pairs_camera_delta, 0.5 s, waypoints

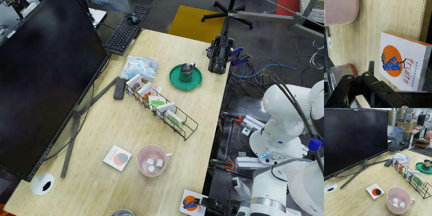R 151 383 869, -78 9 62, 55 57 61, 76. Camera 972, 0 -52 -85

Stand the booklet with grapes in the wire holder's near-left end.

position x=+0 y=+1 z=-1 rotation rx=+0.0 ry=-0.3 rz=-0.5 grip=-40
